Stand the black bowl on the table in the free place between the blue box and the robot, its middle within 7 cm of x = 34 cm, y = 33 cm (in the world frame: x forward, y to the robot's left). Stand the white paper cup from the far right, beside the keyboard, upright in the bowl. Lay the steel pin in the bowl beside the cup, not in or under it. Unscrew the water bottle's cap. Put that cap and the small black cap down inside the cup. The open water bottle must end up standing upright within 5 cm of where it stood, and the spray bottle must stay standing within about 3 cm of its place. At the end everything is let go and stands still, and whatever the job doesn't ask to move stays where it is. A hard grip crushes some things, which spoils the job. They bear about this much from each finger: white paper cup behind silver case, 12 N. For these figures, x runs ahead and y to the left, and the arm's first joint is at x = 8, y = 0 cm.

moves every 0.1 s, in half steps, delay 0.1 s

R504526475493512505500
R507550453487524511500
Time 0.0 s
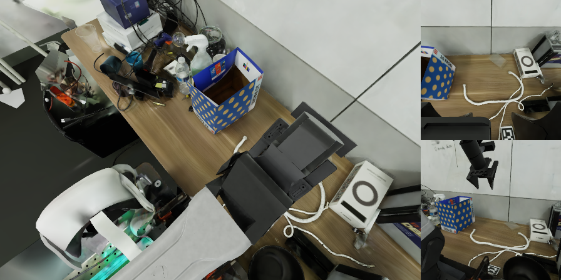C566 R541604278556570544562499422074

R511590422479536518491
R511626397471546525491
R508652383466552531493
R510656382465554533500
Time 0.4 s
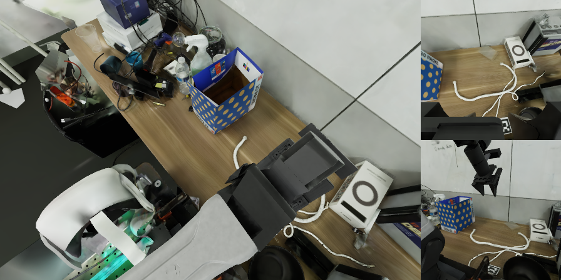C566 R543614268557577530550497413062

R513658383463554534491
R510658382462554532500
R504652384464552531491
R497646387466550531500
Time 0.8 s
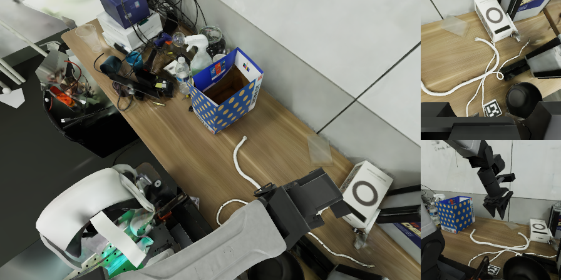C566 R546636251546589502527488405051

R491626401470540529493
R484608419476532527500
R484572448482520517500
R483544470489512510500
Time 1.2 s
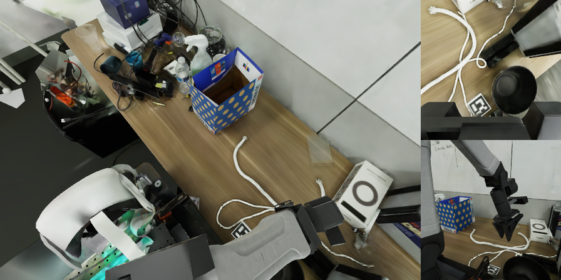C566 R547654238531593482511478403043

R483526482492506507500
R482522485492506507500
R480522484492506507500
R480522484493504509500
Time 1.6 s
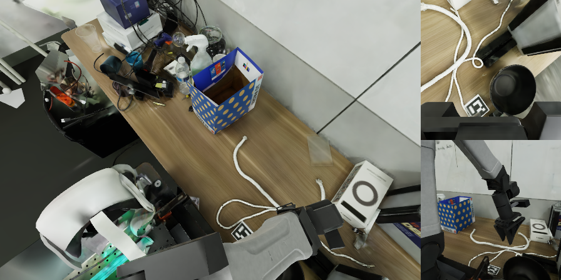C566 R547655236530593480508477403044

R481522488494504508500
R484516491496502506500
R489508493
R497500497
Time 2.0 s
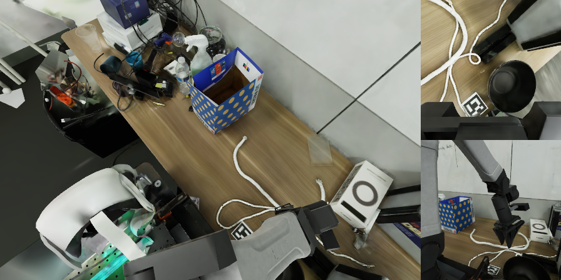C566 R545658235527594477508474404044

hold
R503498501
R503498501
R503498501
hold
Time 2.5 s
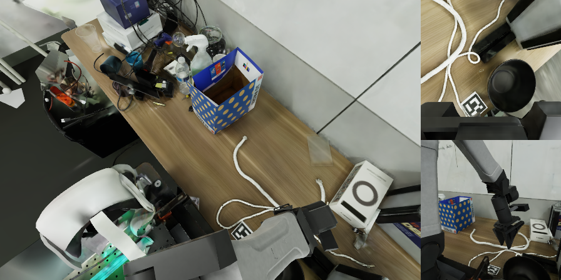C566 R544658235527593477508474404044

hold
R522516501502498495500
R542536505504496488500
R548564498503496490500
R540586494502494495500
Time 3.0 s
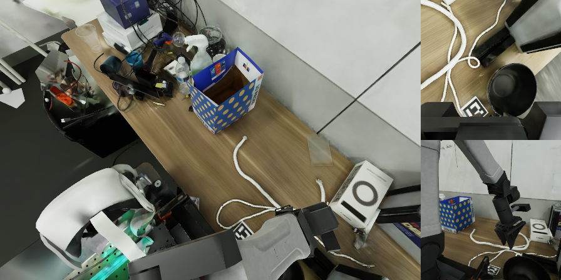C566 R548661235530593477506475403044

R530592490502492499500
R526588489501492497500
R520580491502492499500
R514574491502492499500
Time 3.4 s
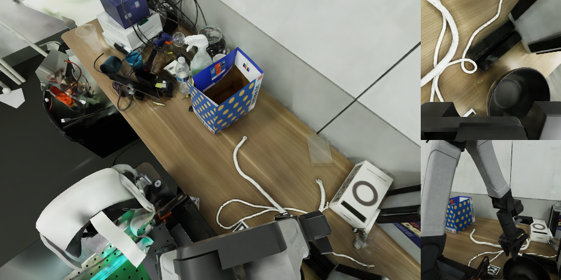C566 R550675231529593476505473404044

R503560490503494503500
R495552491502494506500
R497532499503494503500
R499520504503494503500
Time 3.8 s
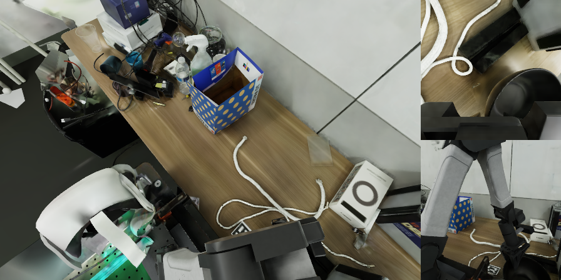C566 R550684229527593475505472404044

R500510506505494502500
R500510506503494503500
R498510507503494503500
R496510508503494503500
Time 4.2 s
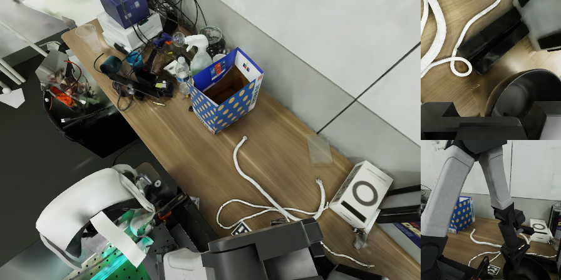C566 R550685229528593475505472404044

R496508508503494503500
R496506508503494503500
R498504505
R497502503
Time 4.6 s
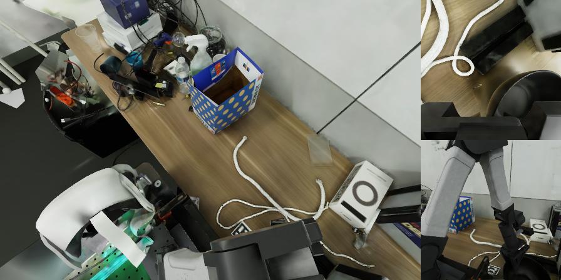C566 R550686229527593477508474404044

hold
hold
hold
R500500500500502500460
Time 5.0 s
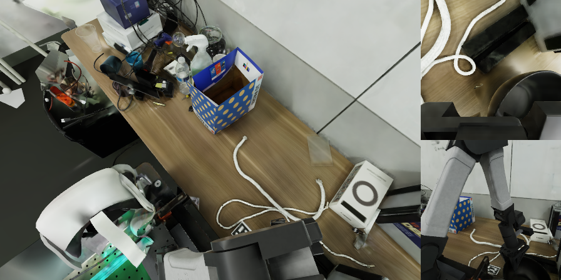C566 R550686229527594477509474404044

R500500500500502500460
R500500500500502500470
R499498498500502500492
R501496496497502499495
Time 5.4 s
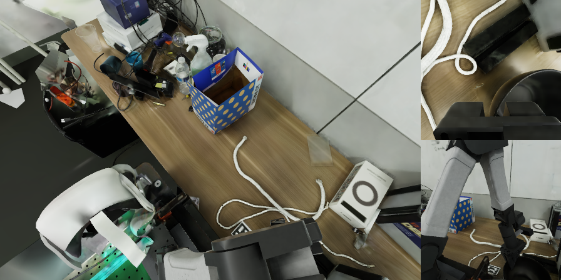C566 R550686230527594479509475404005

R501496496497502499495
R501496497497502499495
R499480504497504503495
R496464512496506508495
R503438527496504506495
R516412545496500499495
R519402572497486492495
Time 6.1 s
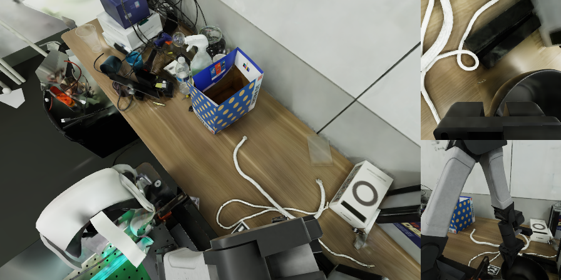C566 R548684232522595478509475404005

R516402590498476488495
R491426609499462490495
R468448621497452492495
R445464627496444495495
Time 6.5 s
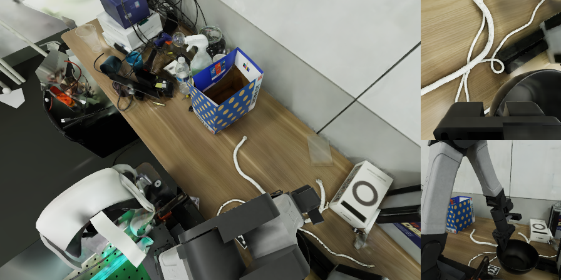C566 R548674249529594484525477406005

R432470627496440495495
R417470620496436495495
R409472610496436495495
R399472599498434494495
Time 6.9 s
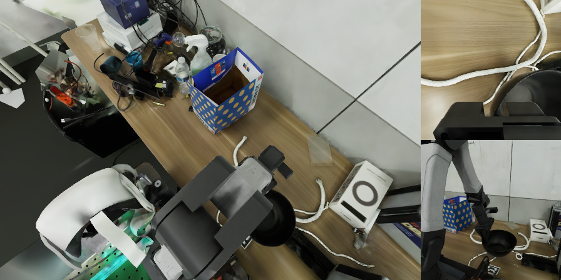C566 R535673272533594495556477421005

R392472592498432494495
R382474581498432494495
R379476578501432496495
R378478576501436496495
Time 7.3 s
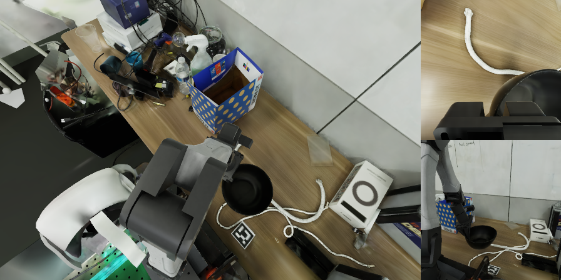C566 R514673287532594507582476448005

R380478580501438496495
R383482589501442496495
R387486601501446497495
R385494601501450497495
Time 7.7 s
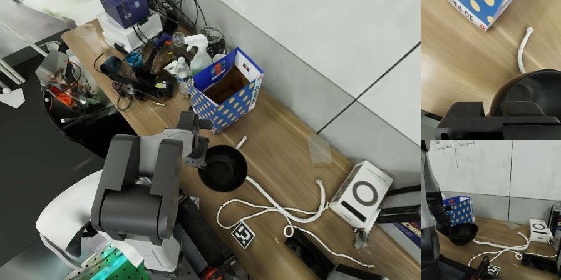C566 R492672300528594518595475479005

R381500590499452496495
R376504577499454496495
R376506570501456497495
R401518557504466499495
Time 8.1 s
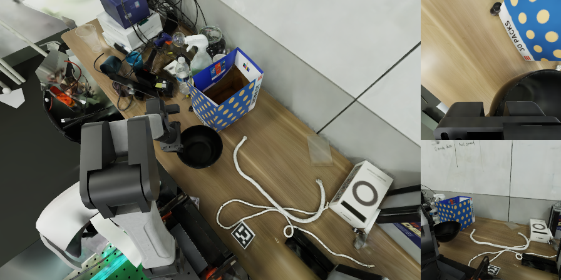C566 R471674315523594527597475504005

R425528547504474499495
R461542528502486499495
R484548522502492499495
R496536518504496499495
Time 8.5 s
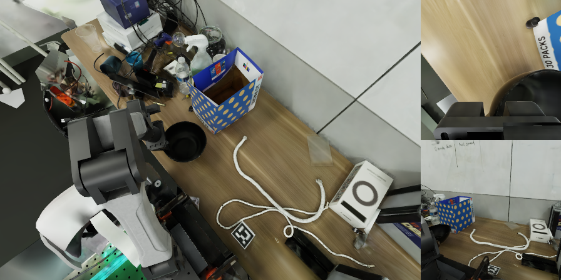C566 R459681318519594528595475517005

R496526520504496499495
R495508523506496500495
R498500524506496500495
R496496525508496499531
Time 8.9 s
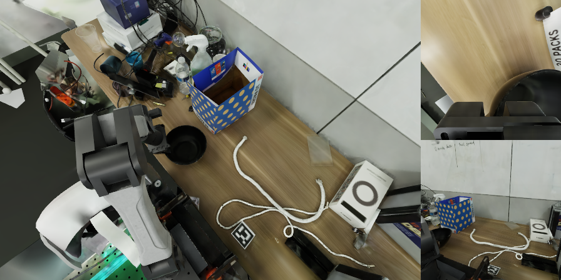C566 R459686317520595526595475518005

R496496525508496499531
R496496525506496500527
R498498520506498500505
R497498516
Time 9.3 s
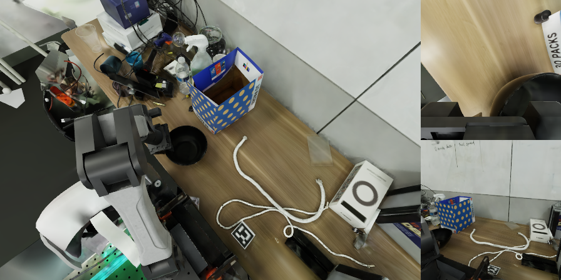C566 R459686318520594527595475518037

R498500511
R500500506
hold
hold
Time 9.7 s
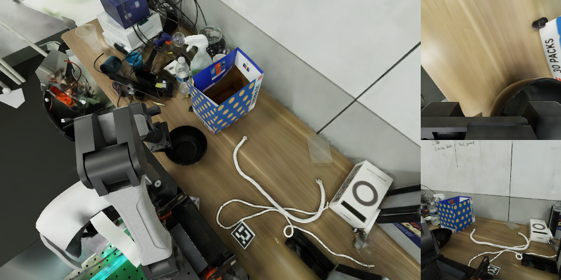C566 R459685320519593530595474518036

R501502496
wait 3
R499474490496502499500
R495446480493502498500
R487414481494502500500
R480384486498500501500
R492368501506502504500
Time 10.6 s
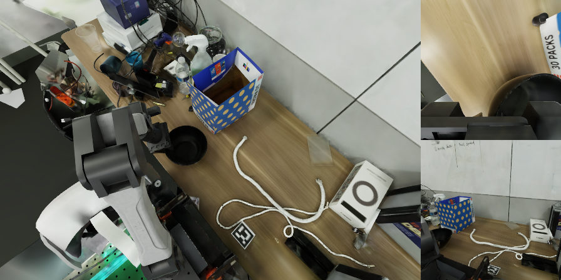C566 R459682318521594526594474520036

R510370509509504507500
R563392497506510511500
R605412487502516512500
R644430465496522514500
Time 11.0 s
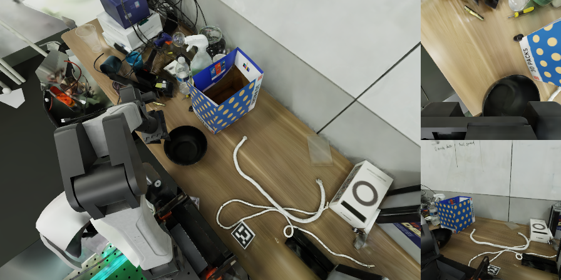C566 R462665322519593533596475515036

R656444442494526515500
R649456423493538517500
R643462417495548521500
R639466414500570525500
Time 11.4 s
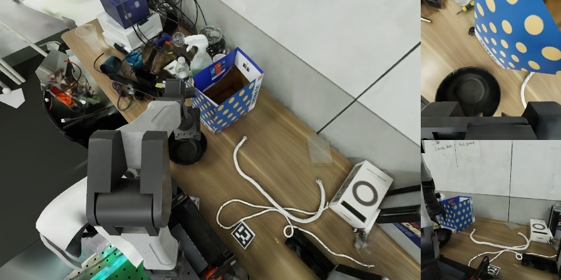C566 R491657318523593530597479492036

R640470409505586528500
R636472398510602528500
R628472394514610529500
R618468387520612527500
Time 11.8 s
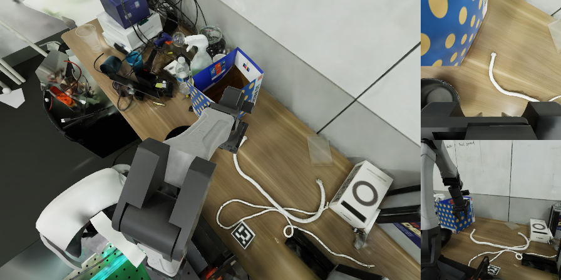C566 R521654305527594521584487447036

R610462384523614524500
R601458376526616521500
R595456372529616517500
R582456364531616515500
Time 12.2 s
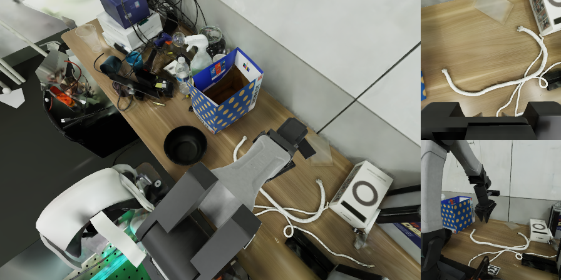C566 R545652284531595511537499407036

R574454358532618512500
R559452353533618510500
R547454348534618505500
R533452345535618503500
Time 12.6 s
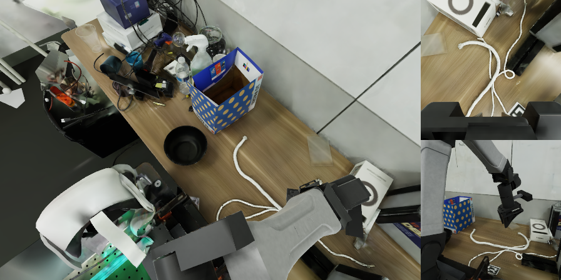C566 R561649257532595501473510404036

R522454342534616499500
R499458339535616498500
R484462338535618496500
R470468339534616495500
